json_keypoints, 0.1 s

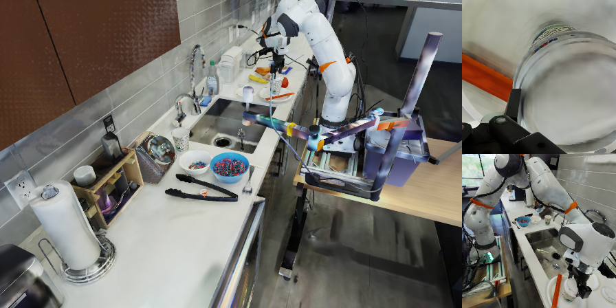R 402 -467 133, -1 -2 -100, -20 -98 2, 83. Camera -17 1316 868, 31 -74 -60, -92 -38 0
{"arm": {"points": [403.1, -464.8, 253.5, 412.6, -416.8, 132.5, 391.6, -517.2, 134.5]}}

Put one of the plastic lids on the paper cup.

{"arm": {"points": [401.8, -464.2, 250.7, 414.9, -415.0, 130.4, 392.3, -515.3, 130.9]}}
